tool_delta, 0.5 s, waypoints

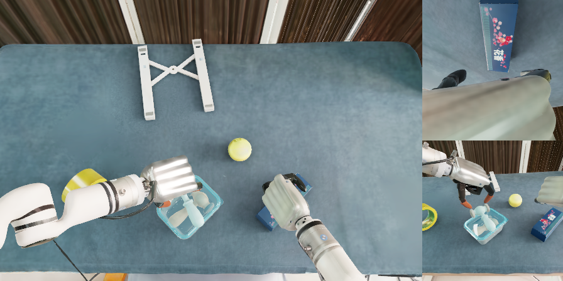R 201 751 178, 41 88 25, -66 9 75, 84, tips 3 87 132, -1 154 139, -16 90 98, -25 93 73, -49 92 72. L -69 724 175, 2 100 -1, 86 -1 51, 46, tips -26 85 125, -17 125 154, 4 76 101, 21 83 94, 39 86 86. Camera 866, 1 92 40, 100 -1 0

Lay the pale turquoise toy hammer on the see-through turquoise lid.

R514509517501495496497t500500500i500500500 L499504513500501501497i500500500
